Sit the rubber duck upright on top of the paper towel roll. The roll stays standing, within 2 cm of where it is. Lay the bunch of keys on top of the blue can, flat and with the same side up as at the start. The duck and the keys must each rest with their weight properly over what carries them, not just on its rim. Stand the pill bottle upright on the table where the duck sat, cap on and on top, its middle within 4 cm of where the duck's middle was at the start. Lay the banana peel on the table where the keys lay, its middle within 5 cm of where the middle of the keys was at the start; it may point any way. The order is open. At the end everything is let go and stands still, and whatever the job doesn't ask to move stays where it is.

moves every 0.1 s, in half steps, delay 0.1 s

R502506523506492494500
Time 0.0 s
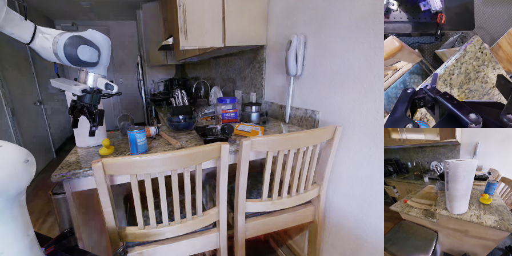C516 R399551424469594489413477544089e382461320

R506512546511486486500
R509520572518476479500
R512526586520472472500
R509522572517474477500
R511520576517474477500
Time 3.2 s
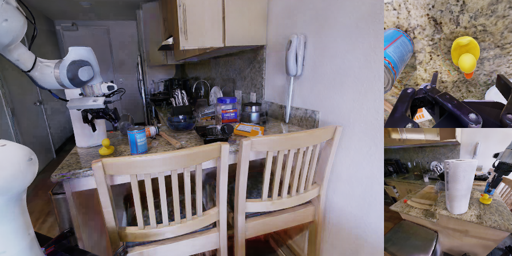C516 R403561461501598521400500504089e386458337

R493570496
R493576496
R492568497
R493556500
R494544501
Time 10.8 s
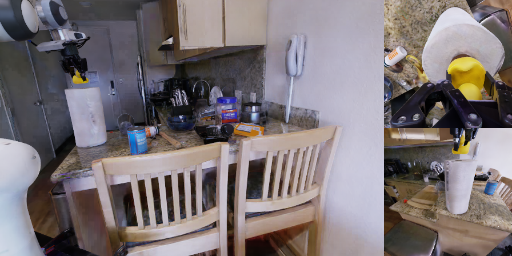C516 R365505500506598520404500530052e387464372

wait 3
R502506497
R503512495
R504516493
R505522492
R506526490
R508526491
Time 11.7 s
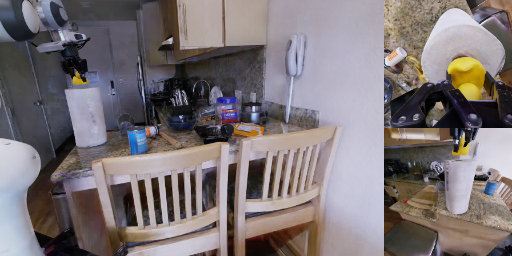C516 R365507500506598518404500529052e387464372

R508526491
R509520494
R509518494
R510518492
R510514492506500502490
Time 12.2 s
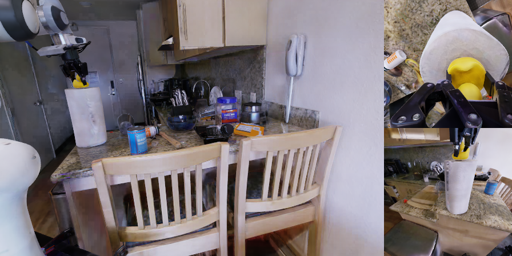C516 R365510499506598517404501529052e387464372

R511514490506502502490
R513512491506502502490
R513510491
R513510491
R513508491
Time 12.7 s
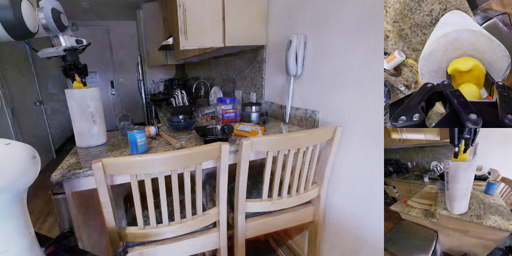C516 R365511500506598518404501529052e387464372

R513508491
R513508491
R513506491
R509508489
R506512487
R502514489
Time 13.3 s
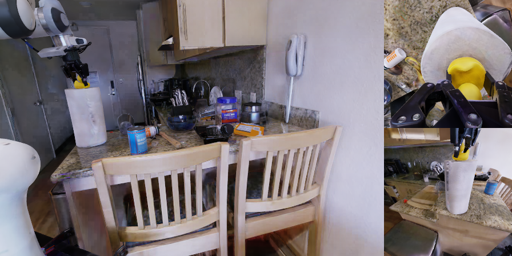C516 R366511499506598521405500530052e387463369

R500514493
R498510496
R497508498
R497508498
R498506499
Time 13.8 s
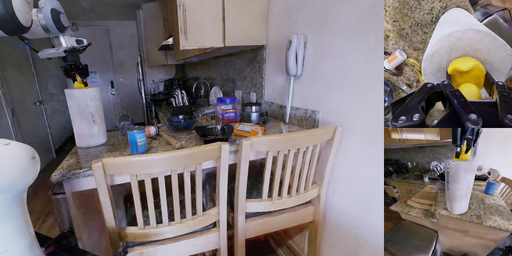C516 R366511499506598521405499531052e387462368

R498502499498498499537
R498496499498498499537
R498496499498498499537
R499492502498498499529
R498488503500500500520
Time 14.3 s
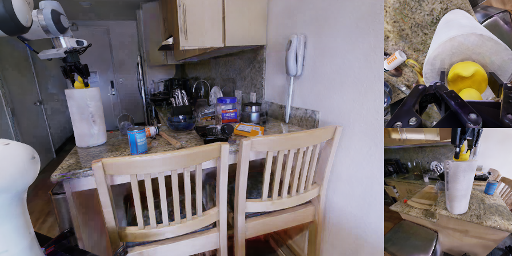C516 R366513498506598520404500530073e387462368

R498486503500500500511
R498486503
R498486503
R498486503
R498486503
